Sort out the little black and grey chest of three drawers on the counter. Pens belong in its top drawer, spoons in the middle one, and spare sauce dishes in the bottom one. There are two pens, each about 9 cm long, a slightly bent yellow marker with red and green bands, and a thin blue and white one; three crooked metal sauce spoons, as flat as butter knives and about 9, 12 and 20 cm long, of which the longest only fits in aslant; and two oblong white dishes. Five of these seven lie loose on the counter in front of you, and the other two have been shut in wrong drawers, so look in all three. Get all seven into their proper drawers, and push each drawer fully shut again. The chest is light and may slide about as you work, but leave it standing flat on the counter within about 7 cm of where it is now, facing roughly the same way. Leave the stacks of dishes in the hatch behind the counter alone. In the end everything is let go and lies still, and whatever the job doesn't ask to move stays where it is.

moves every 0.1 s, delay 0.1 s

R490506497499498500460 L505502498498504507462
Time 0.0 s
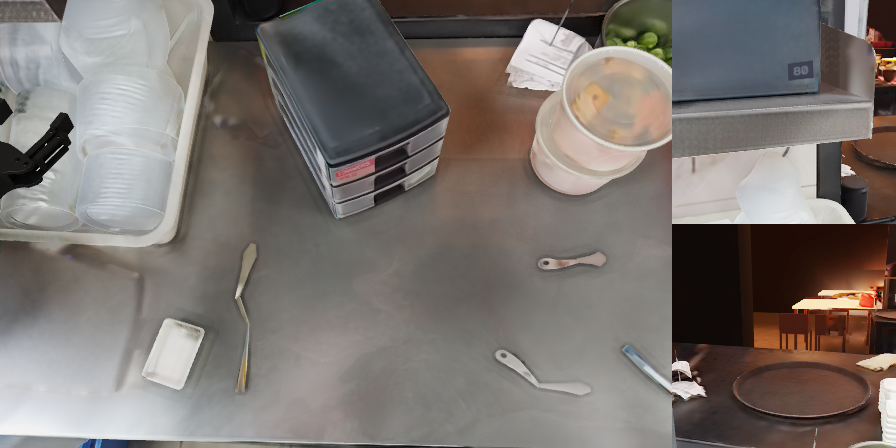C568 R581612320478526594597498524062e580632214 L419612325526525593596502473062e416632223

R480512494499497500460 L509504496496509514462
R464523489498495500466 L517507493493516526474
R453531486497493501485 L521510491491521534493
R446535486497493501495e464509472 L523509489491524538500
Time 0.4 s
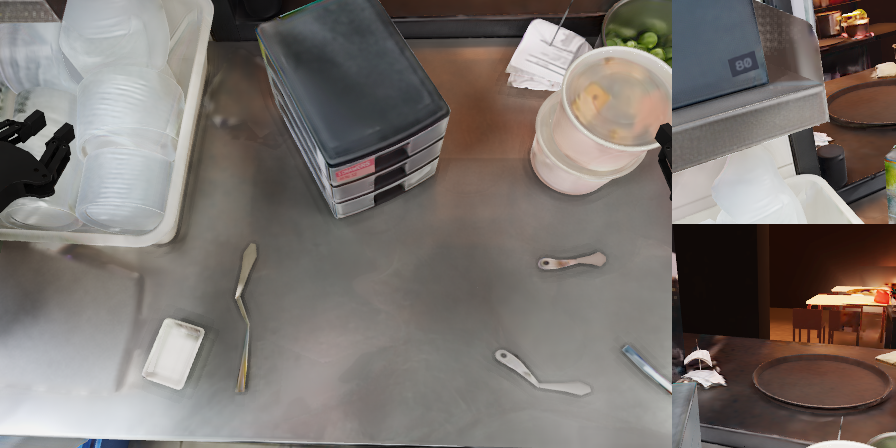C568 R571618318472528592595497530020e574634211 L424615323533539586587523456025e407627226

R445535487497494501500e461506469 L521509489491525539500
R448535488497496501500 L521509490492527539500
R448535490498497501500 L520509490493529538500
R449535492498499500500e490490459 L520510490494531536500
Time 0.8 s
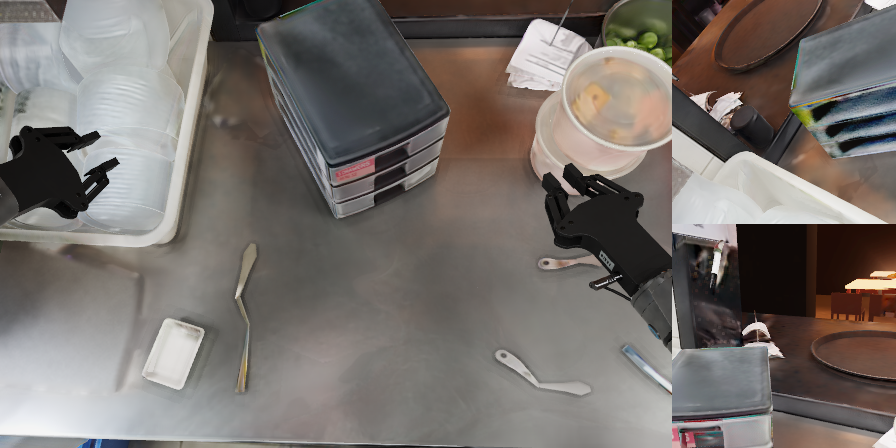C568 R543634313462531587591499540018e560635198 L436622317532571563534554423025e394607242

R452537493497500500500e494490467 L521511491494534534500
R456535494 L521511491493537530500
R460532496498499499500 L520511492492538526500
R470521498e499498495 L519512492491539522500e514464530
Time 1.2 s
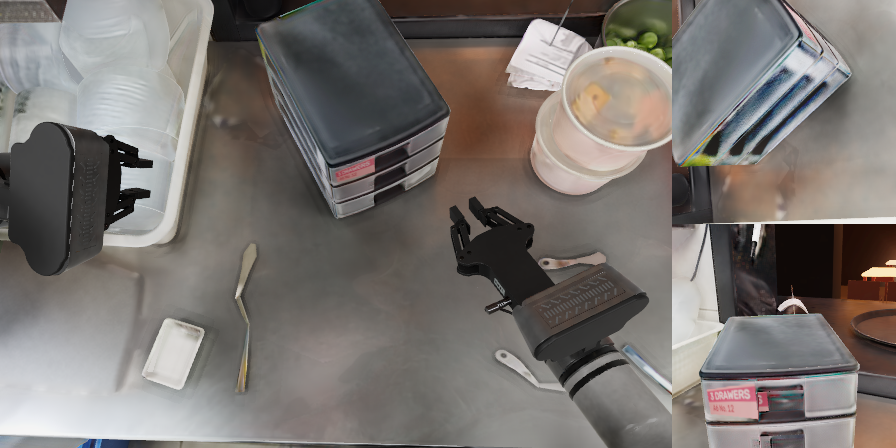C568 R525647310461534586591500542018e556632188 L443628313524587543474548416025e394593255

R479514499 L519513492490540520500e519467529
R491507500 L518513493488541517500
R498503500 L518514492487542514500
R501499501e516500502 L519515492485542510500
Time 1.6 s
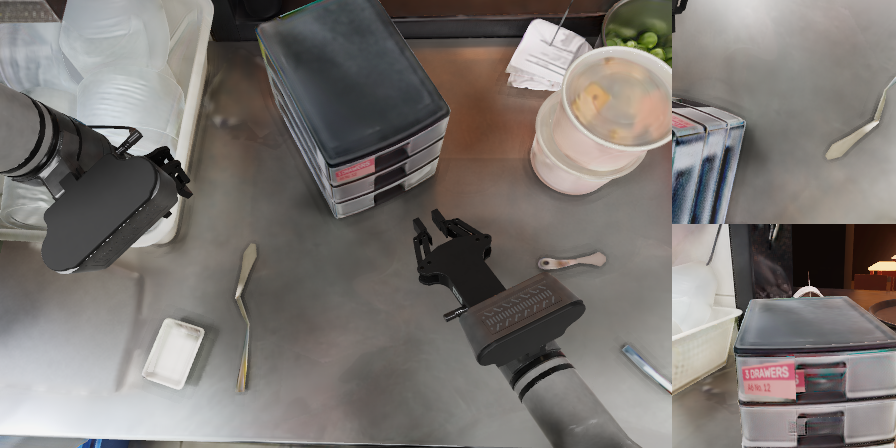C568 R518652310460534585591500542018e556632186 L450635309514598512415518451025e406581268

Re519500503 L518516492484543509500
L517516492486540507500e546484522
L516515493487537506500e549485517
L513509496490527504500
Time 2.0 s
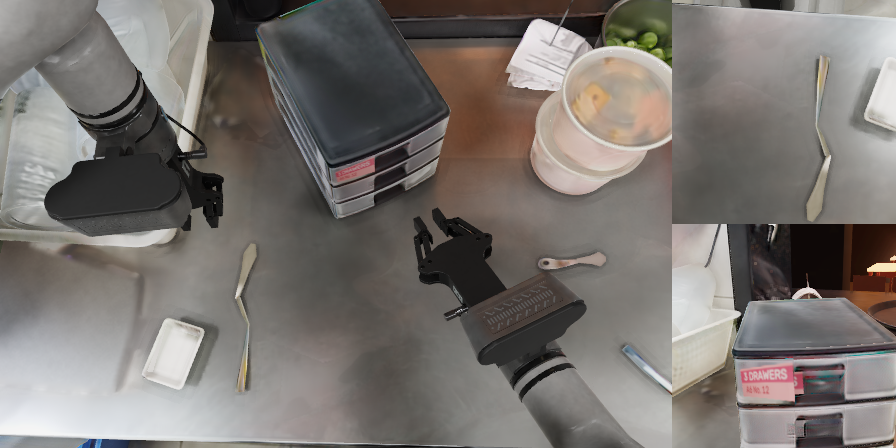C568 R518652310460534585591500542018e560632187 L455642306501599485400502506025e422575277

Re517500504 L511506496493518503500
Re517499504 L505504497497508502500
L502502499
hold
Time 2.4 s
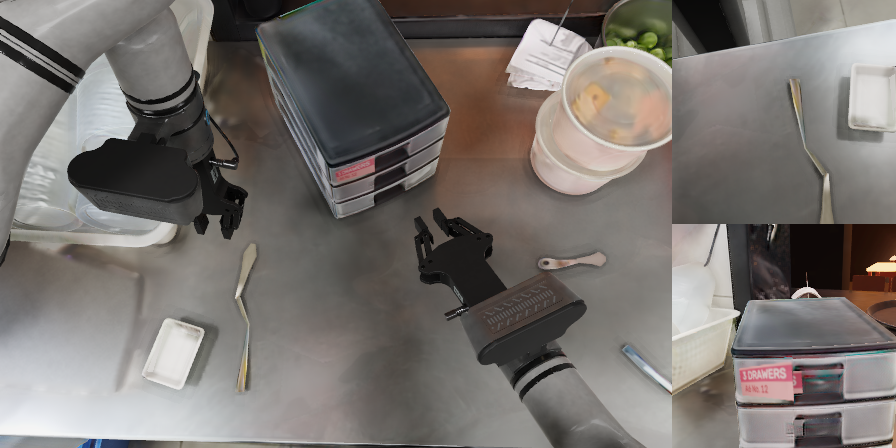C568 R518652310460534585591499542018e563632187 L458644305496598480402500521025e432573279

hold
hold
hold
hold
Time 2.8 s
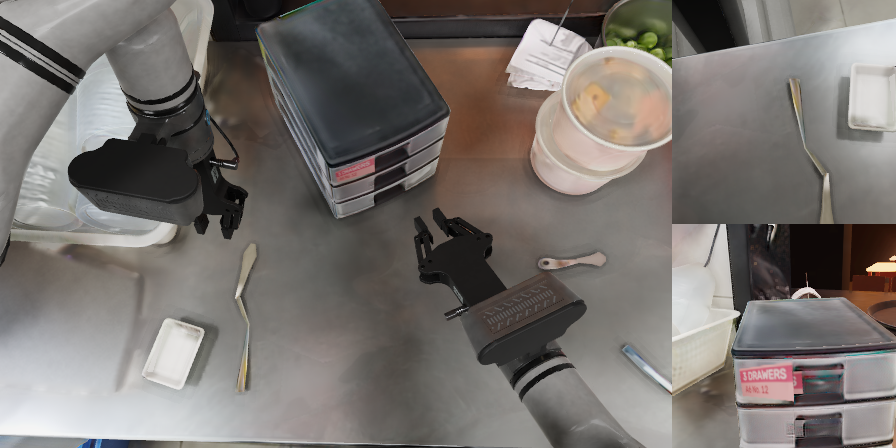C568 R518652310461534585591500542018e563632188 L458644305496598480402500521025e432573279

hold
hold
hold
R496505509 L501509501
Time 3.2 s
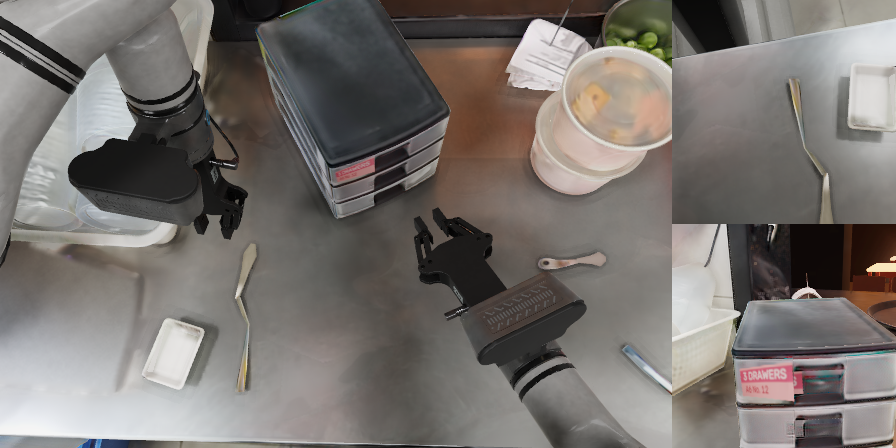C568 R518652310461534585591500542018e563632189 L457644305496598480402500521025e432574279

R491510518 L502518501
R484513529 L503526501
R480514536 L504530501
R480509533e500508538 L504532501
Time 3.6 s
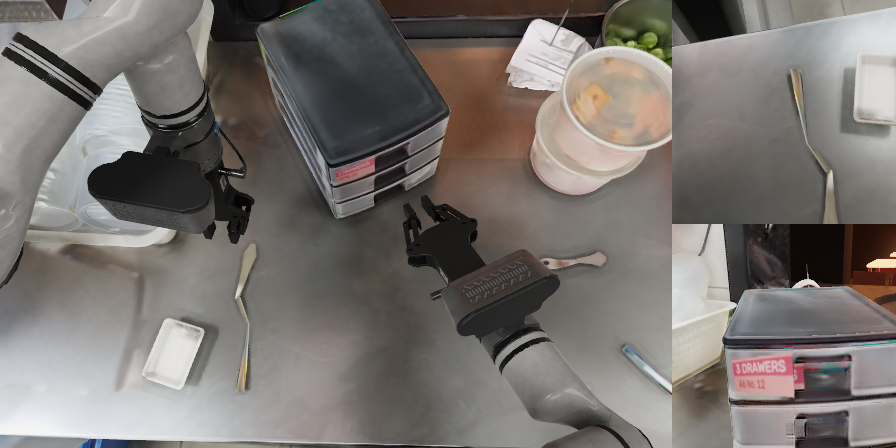C568 R513659320461535585591501541018e561635197 L458653306496598480402500521025e433578279

R484503529 L504532501
R488500522 L504526501
R491500517 L504521500
R494497509 L502511500
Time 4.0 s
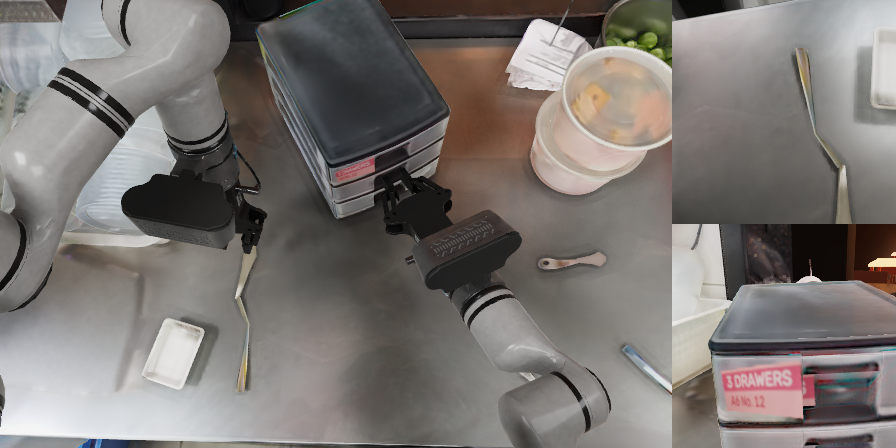C568 R508661329461534585591500542018e561637208 L460664306496598480402500521025e434583279

R498498503 L501504499
hold
hold
hold
R499499500500500501522
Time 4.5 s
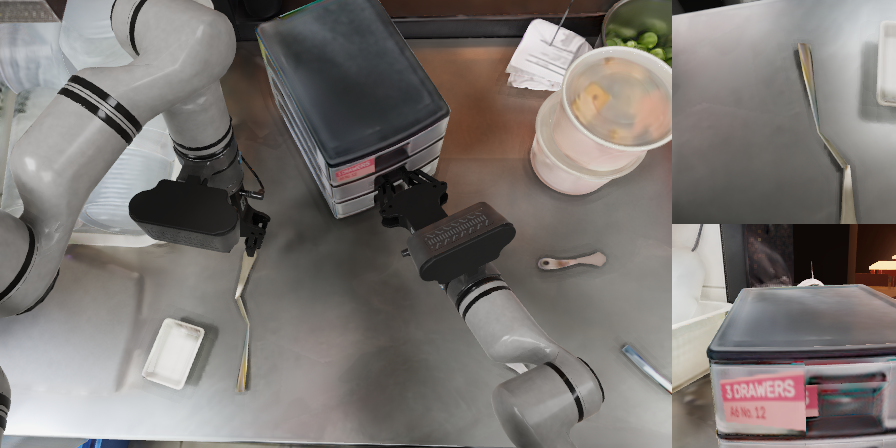C568 R508660330461534585591500542018e561637210 L460665306496598480402500521025e435584279

R499499500500500501522
R500500500500500500515
R501500500500500500506
R501500500500500500506
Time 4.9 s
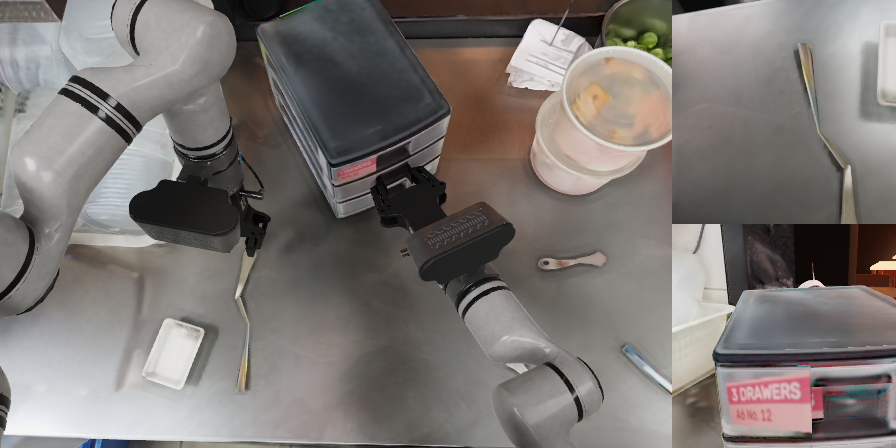C568 R508660330460534585591500542033e562637209 L460665306496598480402500521025e435584279

R501500500500500500506
R506500489500500500506
R511500478500500500506
R517501468500500500506
R519501463500500500506
R520501460500500500506e513486457
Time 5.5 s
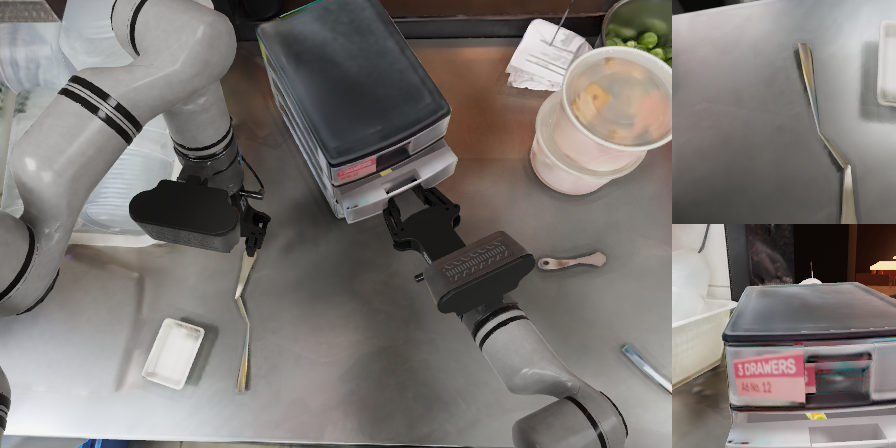C568 R513660319460534585591500542033e567634198 L460665306496598480402500521025e435584279

R520501459500500500506e512483456
R521501459499501501507
R521501460499501500507
R517501467499500500506
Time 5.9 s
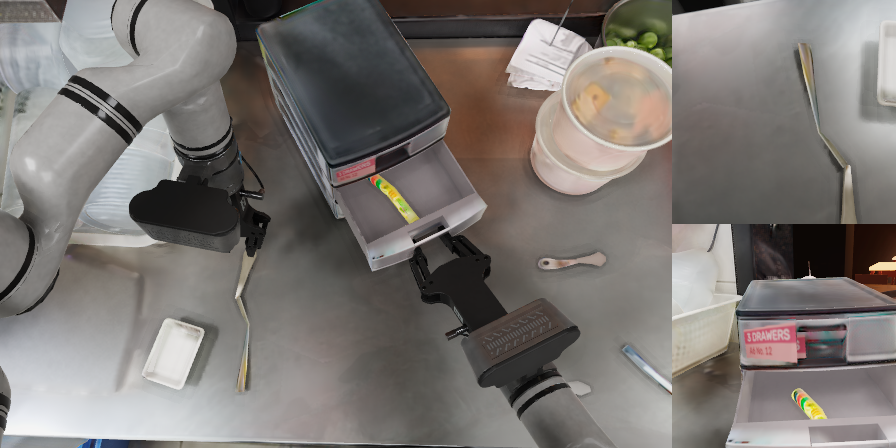C568 R519660304460534585590500543033e572628184 L460665306496598480402500521025e435584279

R514501473499500500506
R508501485500500500506
R503501495500500500506
R500501500500500500506
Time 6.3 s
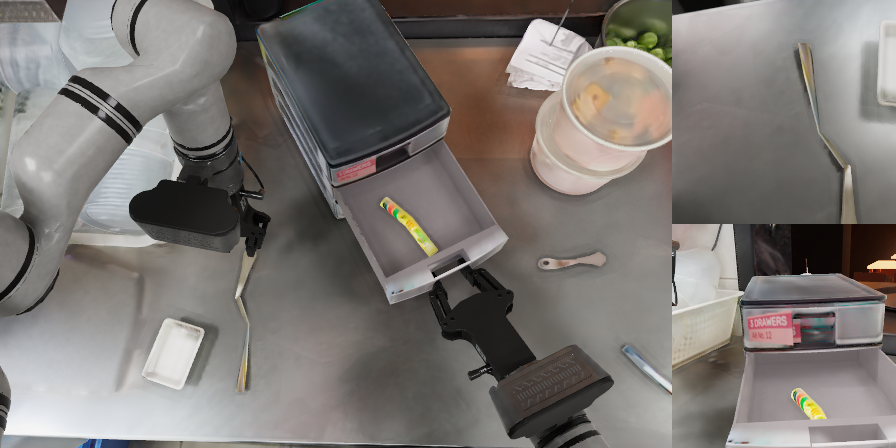C568 R524660296460534585590500543033e577621176 L460665306496598480402500521025e435584279

R500501500500500500506
R500501499500500500506
R500501499499500500496 L498508490
L496516479
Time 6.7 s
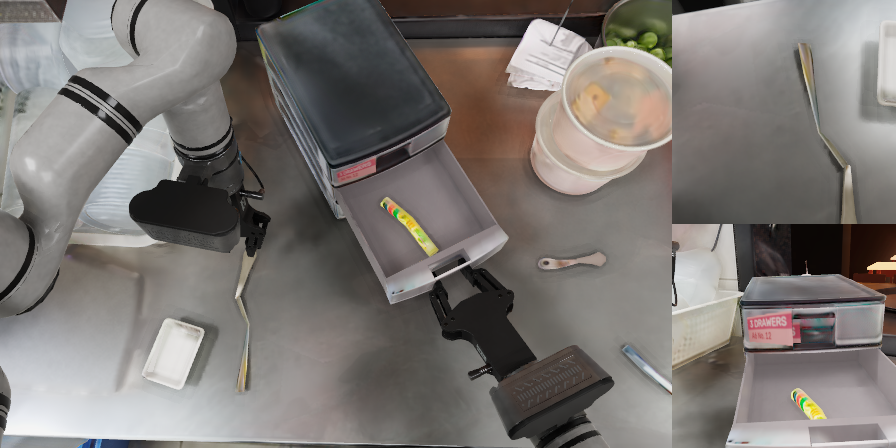C568 R524660296460534585590500543033e578620176 L460666305496598480402500521025e433586278

R504499491499500500492 L492523475
R509495483500500500494 L491527478
R511493482494494499508 L494524487
R511491486489489499511 L498520495
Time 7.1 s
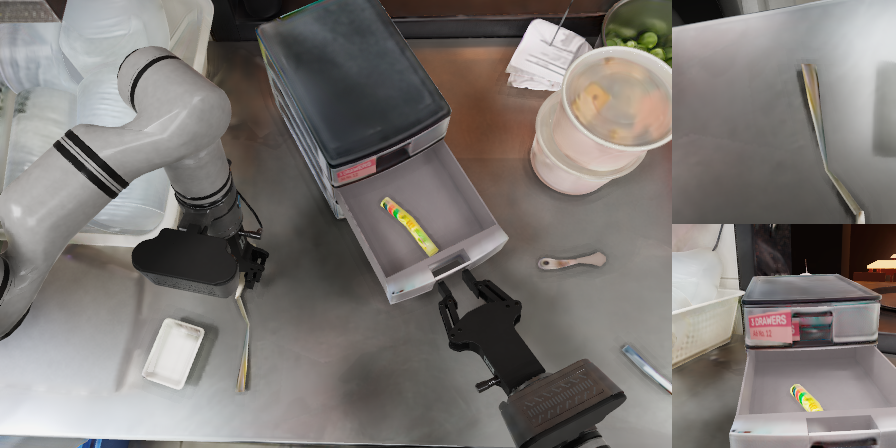C568 R527659291458537583590502544028e587613178 L458675296496598480402500521025e426593275

R513484488484480497508 L500510500
R516484485478474495500 L499504499
R517479489475473491500 L499502499500500500492
R520477492471473488500e532384599 L499502500500500500492
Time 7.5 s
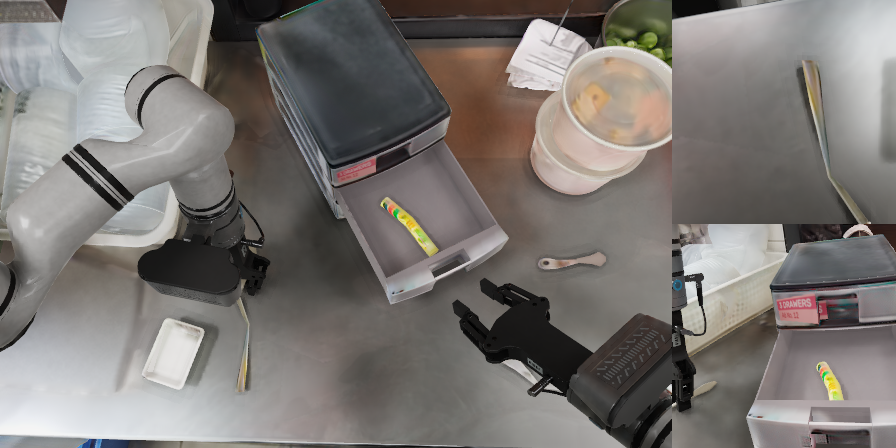C568 R528654285439552560576514564036e610595196 L458678296496598480402500521023e426595274

R524474515470482478500e497403599 L500502499499500500491
R503467516464484476500e473423612 L501502499499500500495
R477460524469488473500e449435625 L502502499500500500494
R473464522479493476500e447453599
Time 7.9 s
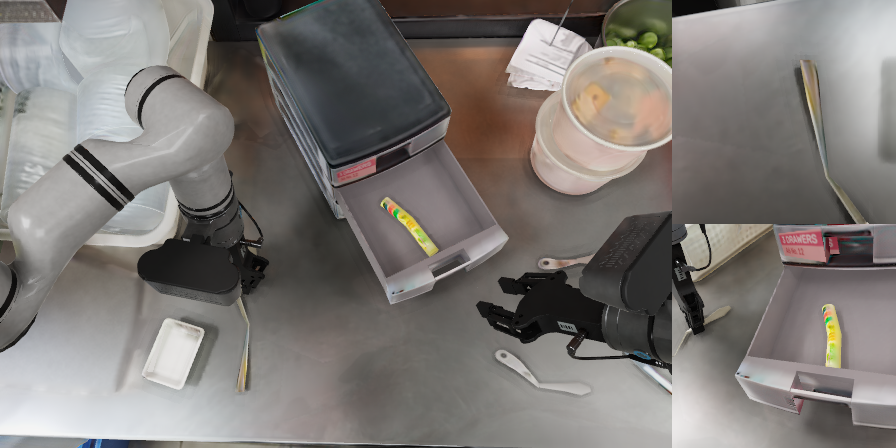C568 R535654289448581525568523569036e612568233 L458678296496598480402500521011e426595274

R466472528482498469500e419463604
R462481534485501465500e393474600 L499501500500500500491
R459489534487502462500e369485587 L499501500500500500491
R464493524490501469500e382493557 L499490500500500500493
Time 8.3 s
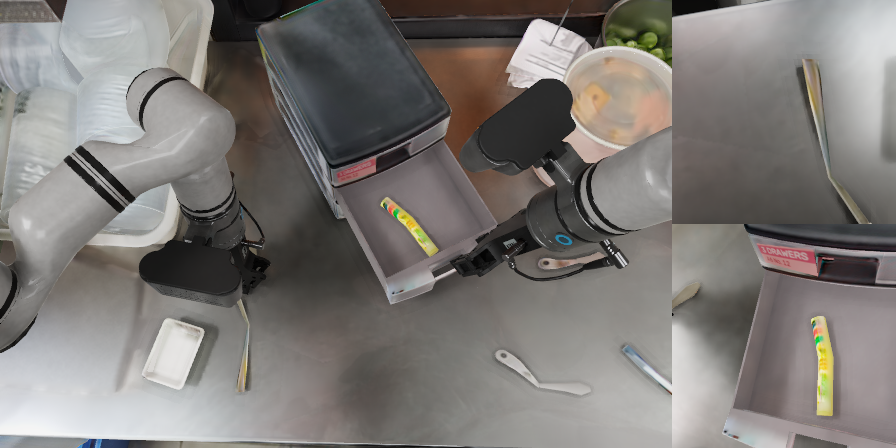C568 R528648300476597508577514563036e592559260 L458678296496598480402500521008e426595274

R470496510493499479500e407500529 L499480500500500500493
R487501499496499490500 L499484502500500500493
R496502497498499497500 L499493503
R501501497 L499498501
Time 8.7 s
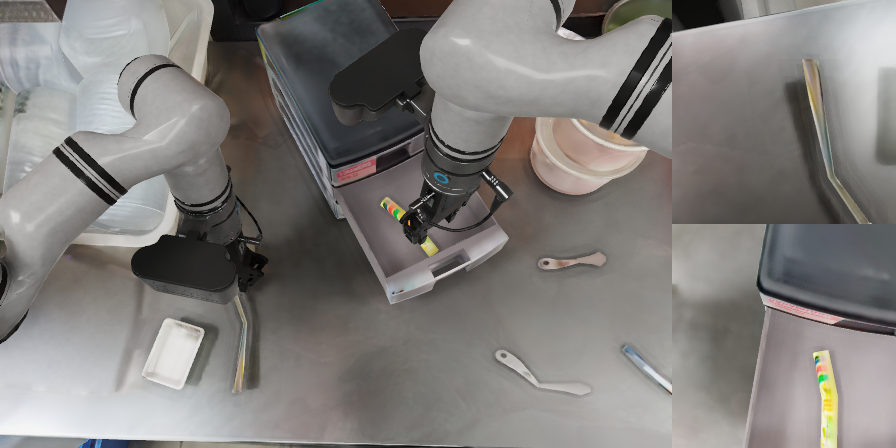C568 R519647305499600501579500561036e561558274 L458674296496598479402500521008e425593275

R501501498 L499498501
R501501498 L499498501
R501501498 L499498501
hold
hold
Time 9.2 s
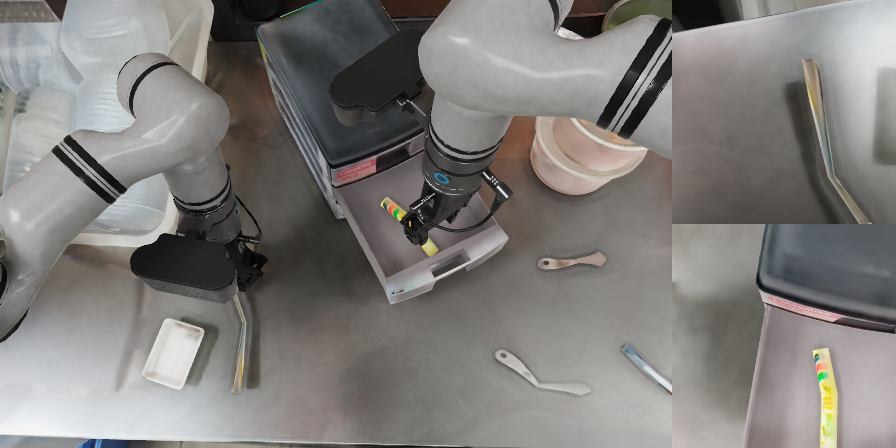C568 R519647305500600500579500562036e560559274 L458674296496598479402500521007e425593275

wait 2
R495511506
R490522513500499500500
R486531515
R486534513
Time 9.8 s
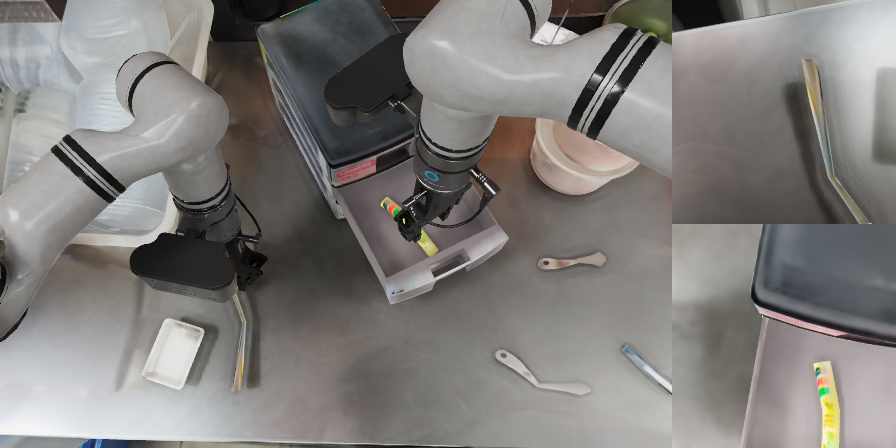C568 R516654309500600500579500562036e557563275 L458673296496598479402500521007e425593275

R491529506
R497522501
R499511500500499500493
R500504501500499500493
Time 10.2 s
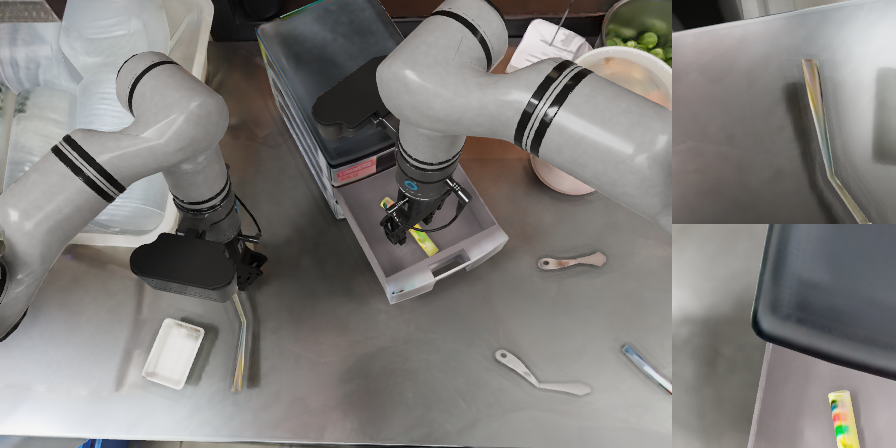C568 R514663310500600500578500562034e552569276 L458673296496598479402500521007e425593275

R499501501501500500487
R499501502501500500490
R500501502500500500486
R500501502500500500490
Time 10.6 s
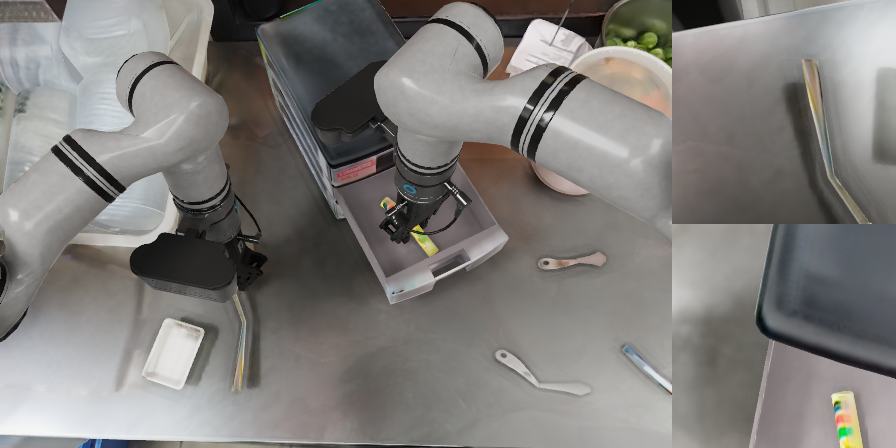C568 R514664311500600500578500563019e552570276 L458673296496598479402500521007e425593275

R499501500500500500482
R499500500500500500486
R500500500500500500490
R500500500500500500490
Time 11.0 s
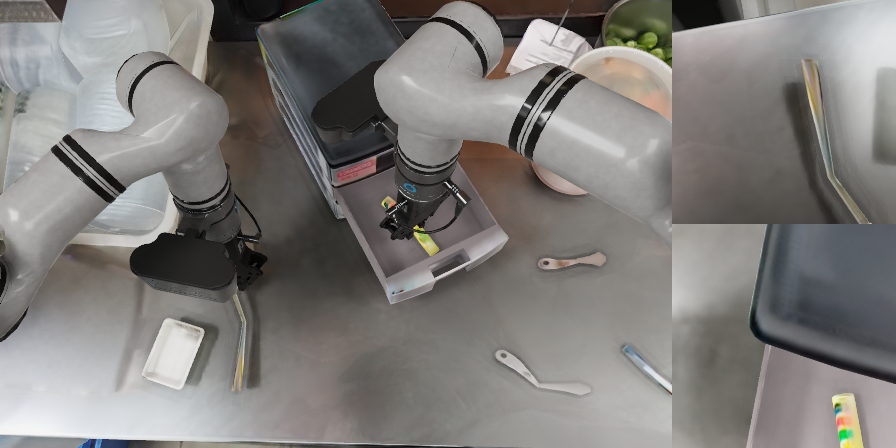C568 R514664311500600500578500563011e552569276 L458673296496598479402500521007e425593275

R500500501500500500490
R500489501
R500480500
R499483501
R500493501
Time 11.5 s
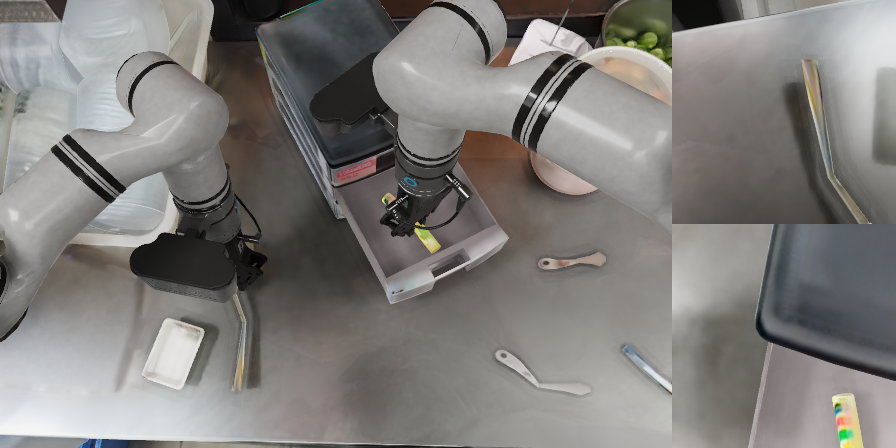C568 R514660311500600499578500563011e552568276 L458673296496598479402500521007e425593275

hold
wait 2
R500488501
R500476500
R509469496
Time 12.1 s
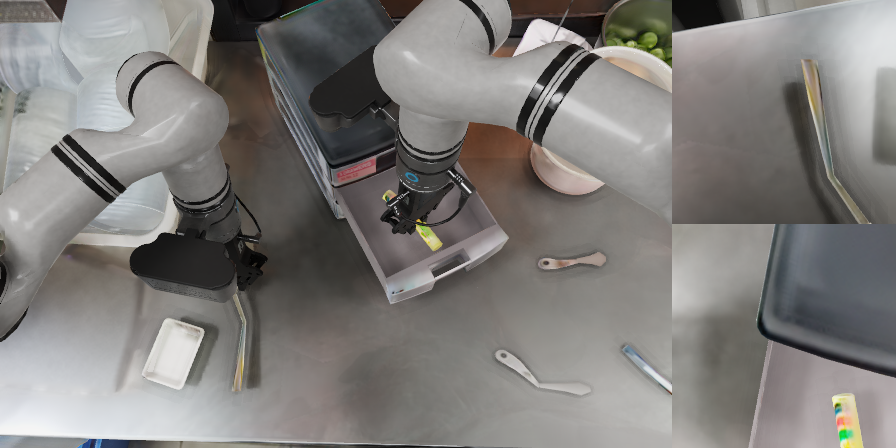C568 R514655310500600499578500563011e554564275 L458673296496598479402500521007e425593275

R518468490
R536479481
R549490473
R558496469
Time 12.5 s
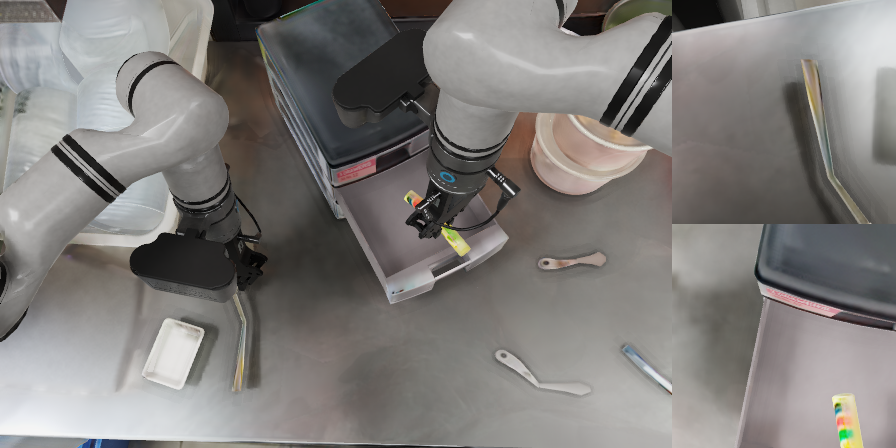C568 R526647301501600499577500564011e568558271 L458673296496598479402500521007e425593275

R558496469e565494473
R554505470e558500471
R553514472
R537526481
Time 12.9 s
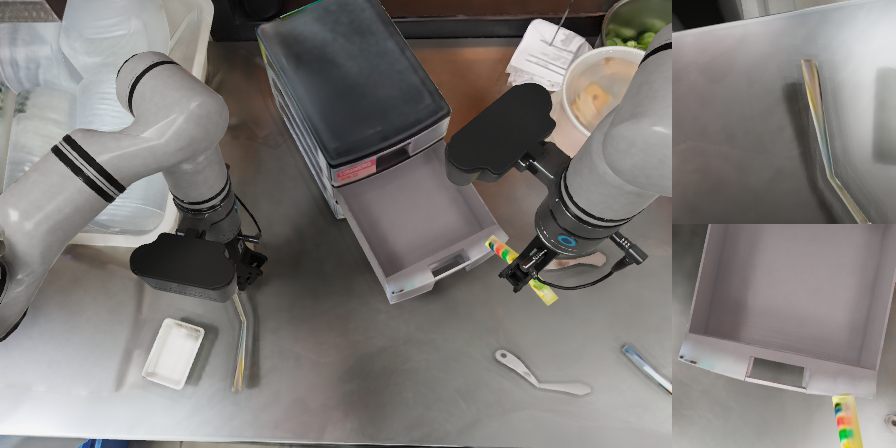C568 R545648289500600499577500564011e587556264 L458673296496598479402500521007e425593275

R523536490
R509543495
R502546497
R498544498e502534505
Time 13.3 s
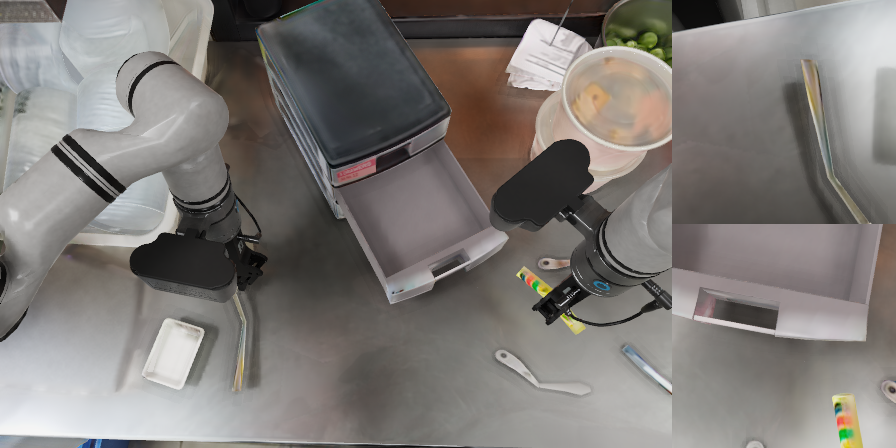C568 R553664285501600500578499562011e595563260 L458673296496598479402500521007e425593275

R499541499e501534503
R498531498
R498522498
R498510500501500501517
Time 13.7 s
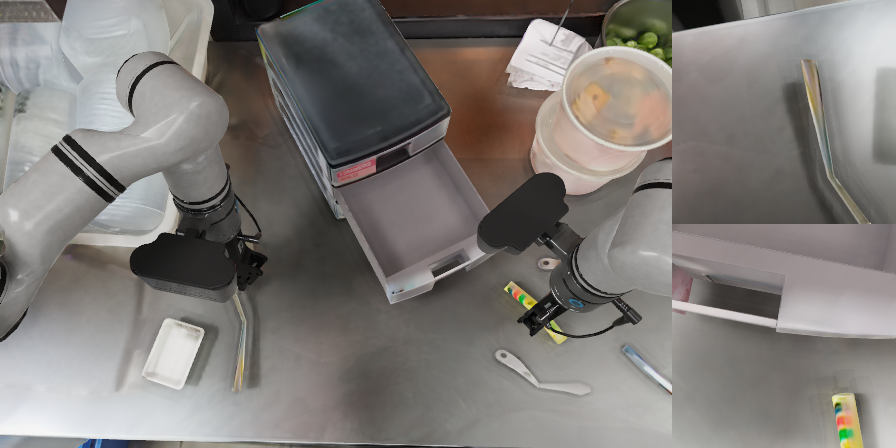C568 R553677285500600500578500563011e595573261 L458673296496598479402500521007e425593275

R500504500500500501517
R500501500500500500515
hold
hold
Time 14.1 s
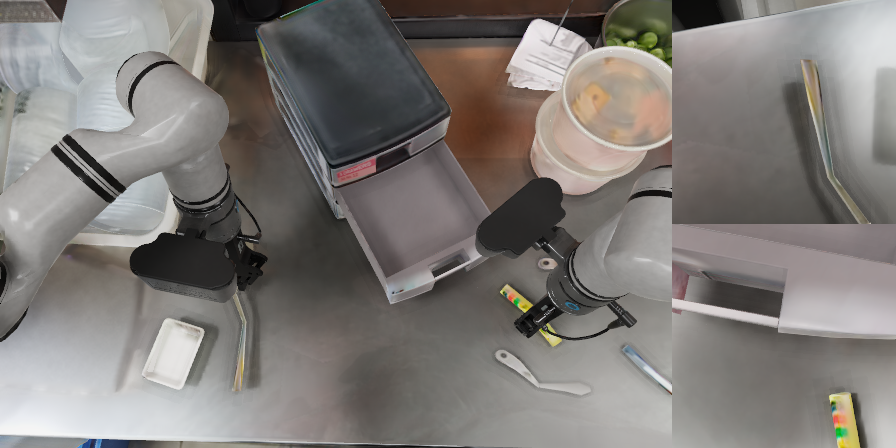C568 R553678285500600500578500562027e595574261 L458673296496598479402500521007e425593275

hold
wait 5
R500487500 L500487500
R500474499 L500474500
R503469487501497500500 L503455501500497500493
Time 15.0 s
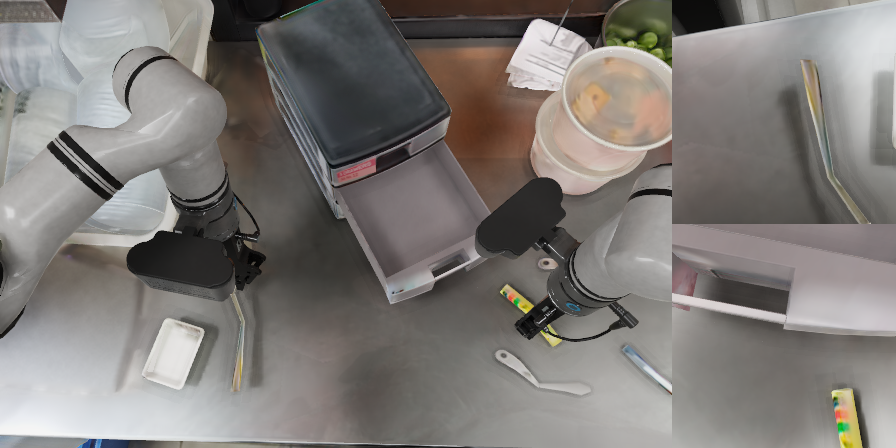C568 R553675284500600500578500563027e596572260 L458670296496598479402500521007e425591275

R507472472500495500500 L504443500500494501493
R511483456499493500500 L514449501501482502493
R514492449500492500500 L522462501501470504493
R511497457500494500500e518497479 L532479499500460504493
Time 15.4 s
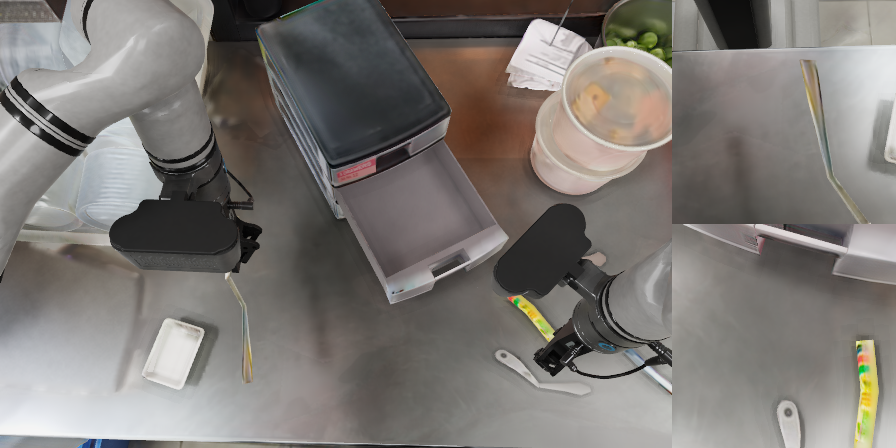C568 R555666267500600499570501571027e601564254 L463649296498598479400497493007e428581278

R508497472500497500500e512501485 L538489498500453504493
R504499488 L541495497500451505493
R503500496 L541495498500451505493e518494503
R501500502 L541496499499451504493e518493502
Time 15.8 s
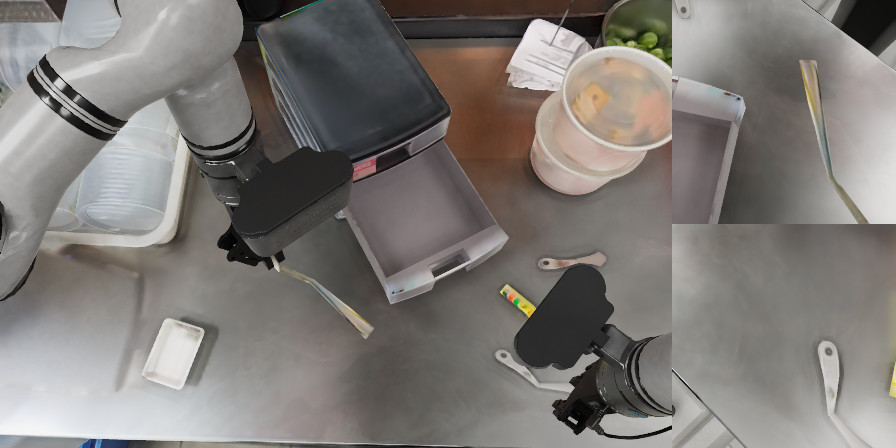C568 R557665260500600499568501574027e605564250 L478646296505598481433490427007e435579279

L540495499498451503493
L540495498497451503493
L541495497497451503493
L541496498496451502493
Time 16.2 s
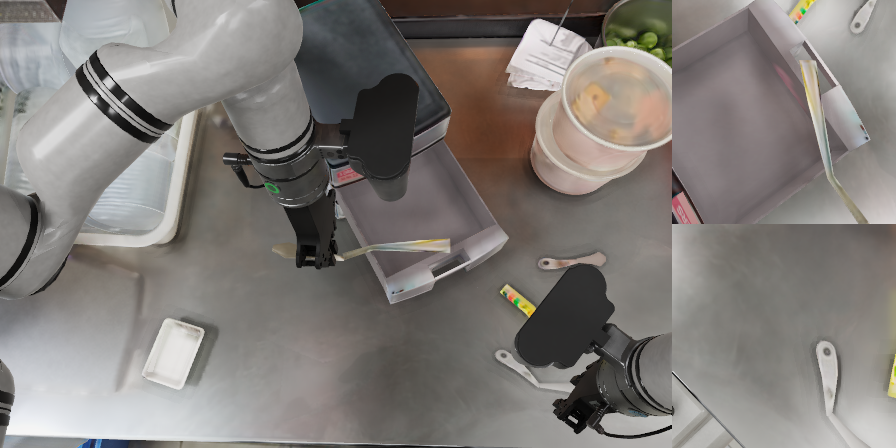C568 R557665260500600499568501573027e605564249 L494643296513598485503484401007e442577280

L541495498496452500493
L541495498495452500493
L541495498495451500493
L539496498495454500493
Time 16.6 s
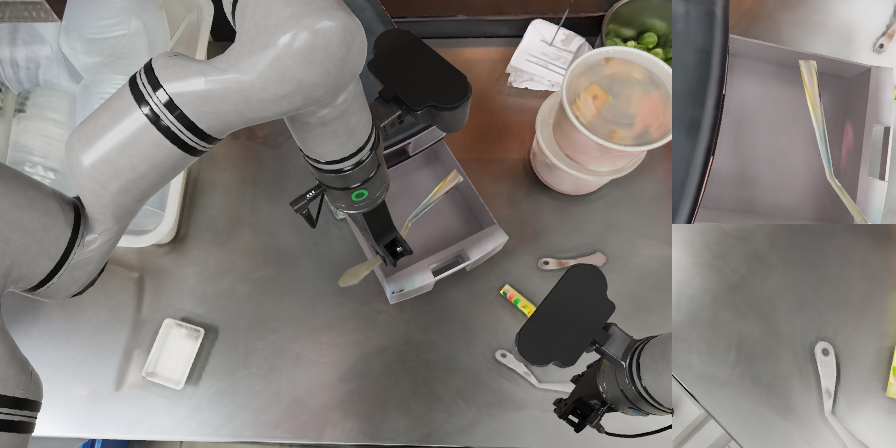C568 R557665260500600499568501573027e605564249 L508641295521597490563479425007e448577279

L536496497496458500493
L528501498497468500493
L521505498498478499493e515509496
L511519499499489500493e507518497
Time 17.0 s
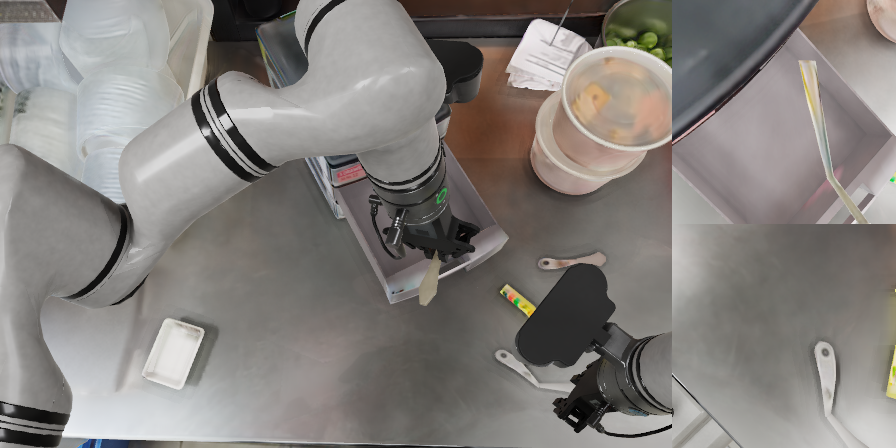C568 R557665260500600499568501573027e605563249 L521640295525597498594476476007e455578278

L504532497
L496528506
L492518515
L488511524
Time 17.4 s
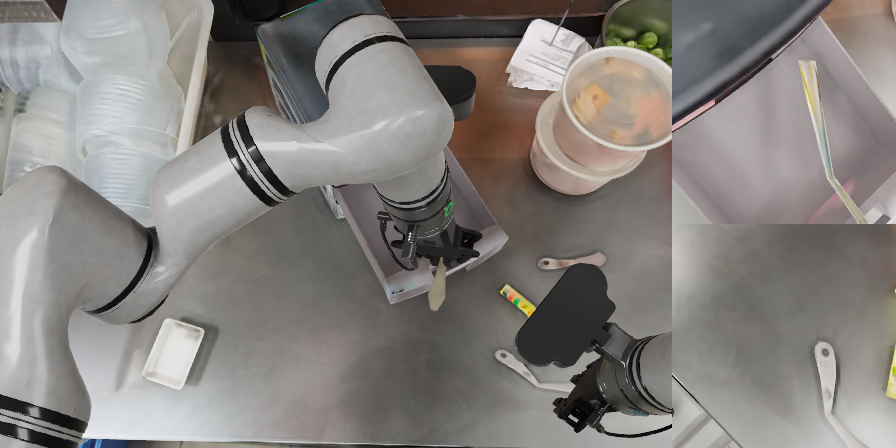C568 R557665260500600499568501573027e605563249 L521650298524597498594476477007e456583277

L486509526
L485508528
L487507528
L491510520504499502493
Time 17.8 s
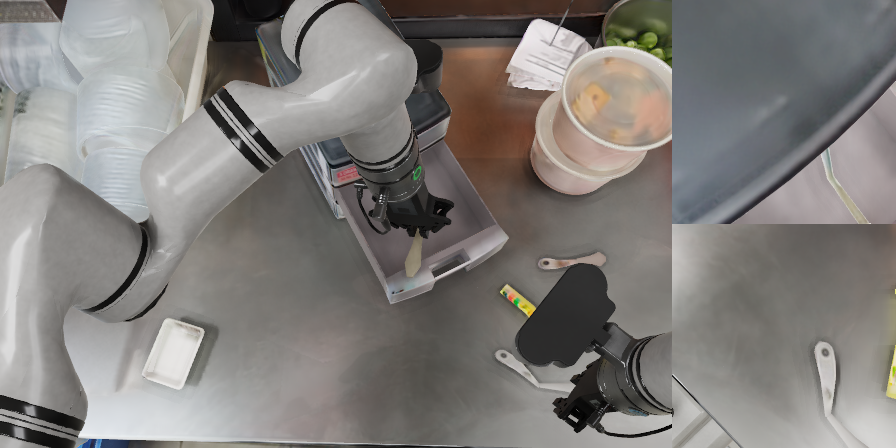C568 R557665260500600499568501573027e605563249 L515654309524597498595477477007e456583277

L496512511507499503493
L499517503509501505493
L499519500511501507493
L502518497511502506493
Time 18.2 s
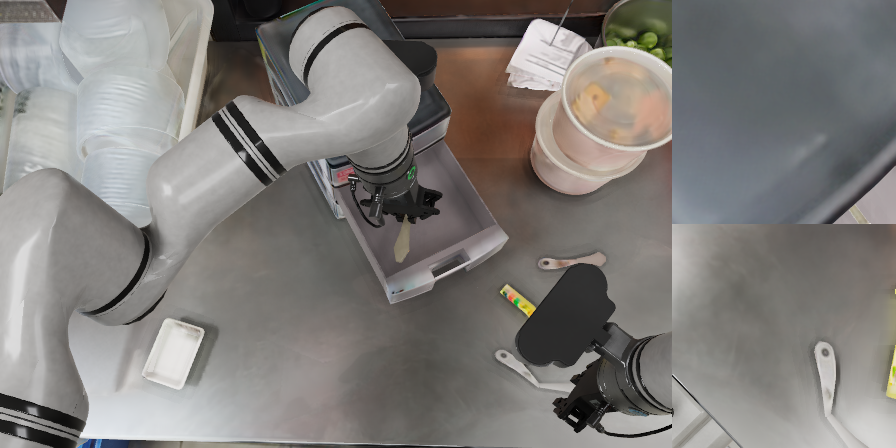C568 R557665260500600499568501573027e605563249 L514659312517598512596486476007e455585277

L501516498509502506493
L500510499505501503514
L501504498502501501514
L500501499500500500511
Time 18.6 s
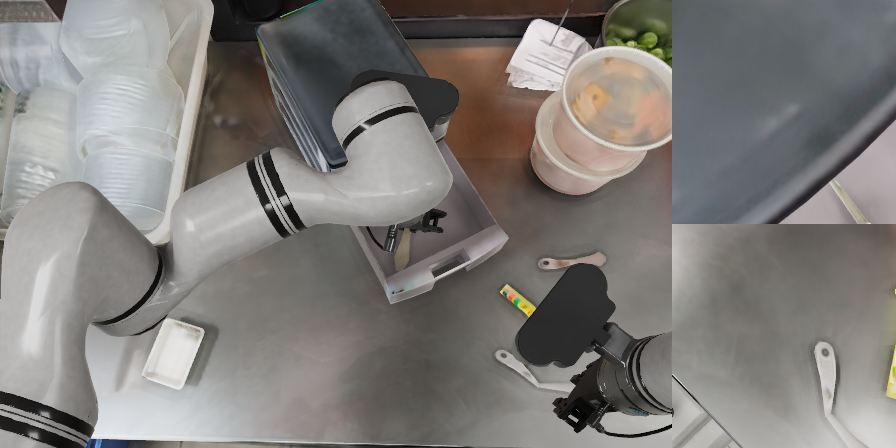C568 R557665260500600499568501573027e605563249 L514663312513597520596493474018e456588276

hold
hold
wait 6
R492507507 L500487500
R484515514501499500500 L500473500
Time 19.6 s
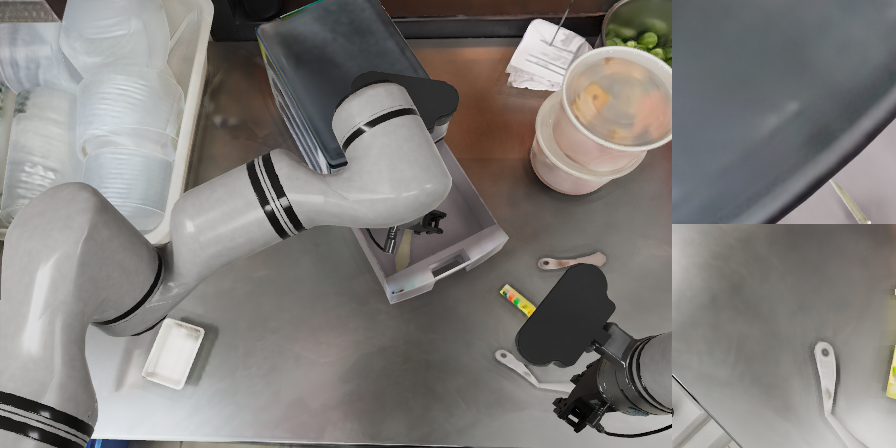C568 R557666261500600499569501573027e604565250 L514663311512597519596493474020e455588276

R479523515 L489458495499497500500
R480527513 L477452488498494501500
R488524506 L458461479496490503540
R494519500 L445472470494487503540
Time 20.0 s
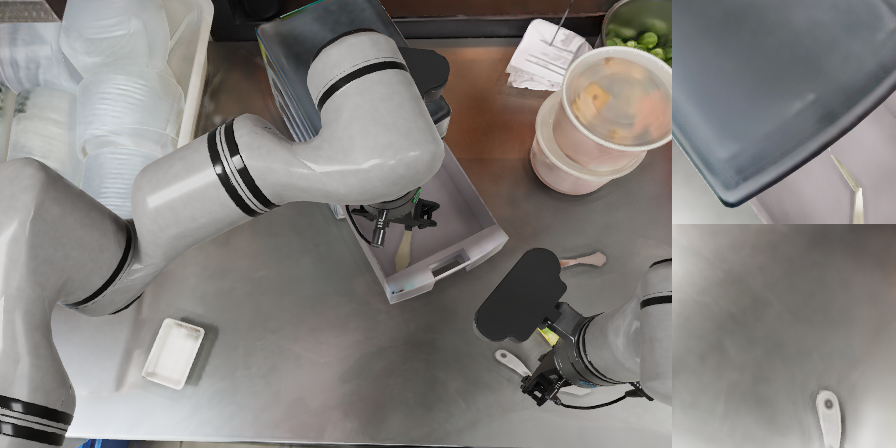C568 R550675268500600501568500573027e599573257 L506645305510598516598493482032e450581278

R498511497500500500490 L437479466492485504530
R498505498500500500490 L437479467492485504510
R499502498499499500486 L441480468492486503500
R500502499499499500491 L444481469493486503500
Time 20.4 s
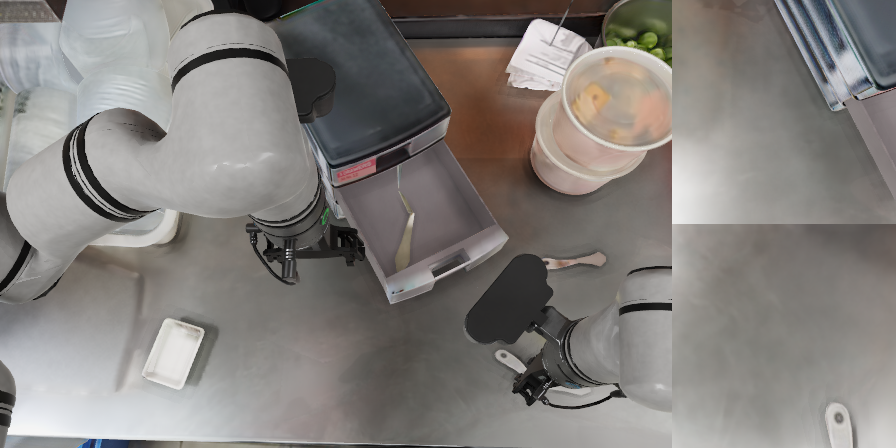C568 R550678268500600500568500573016e598576258 L482637291503600505600497503061e435579279

R499502498500500500485 L458486478495490502500e464484495
R499501498500500500489 L471491485497494502500e469480494
R499491498499499500492 L486494495499496501500
R499481498499499500492 L495498500
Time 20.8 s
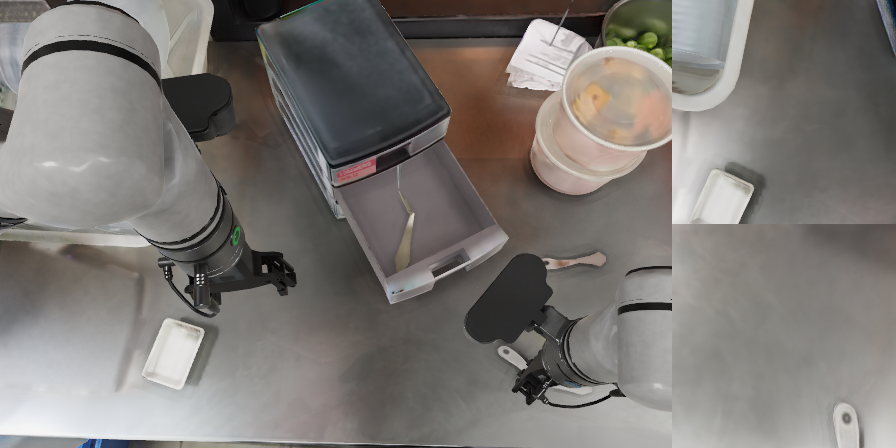C568 R549678267500600499568501574009e598576258 L469633284500600500599500514061e425575278

R501485501501500500492
R502495500e502500498 Le494492498
Re501505499 Le494492498
L499498502
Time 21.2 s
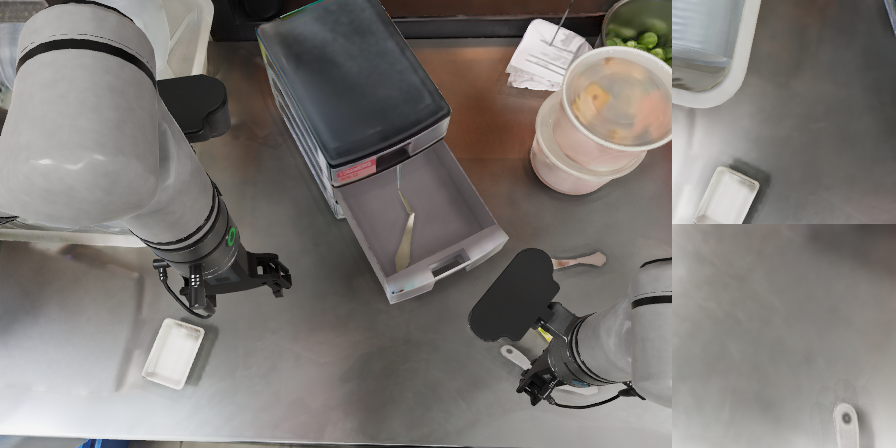C568 R549674267500600500568500573009e599574258 L469633284500600499599501514061e424573277

hold
hold
hold
hold
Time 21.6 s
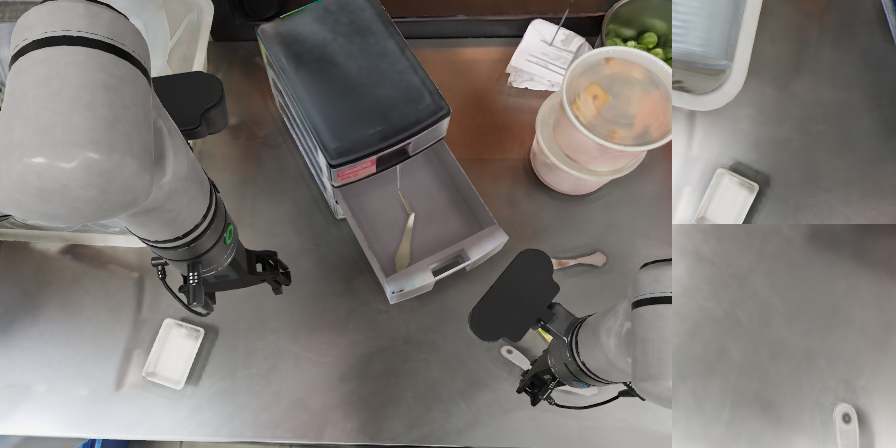C568 R549674267500600500568500573009e599574258 L469633284500600500599500514061e423572277

hold
hold
hold
R500487500
R500474500
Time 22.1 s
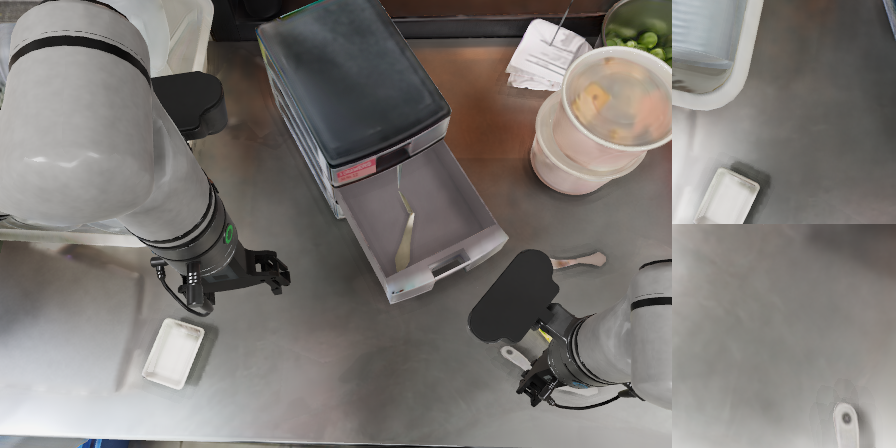C568 R549673267500600500568500574009e599573258 L469633284500600500599500514061e423572277

R500454504500502499492
R500440506500504499492
R491446522501516500492
R485458534501528499492e482484512
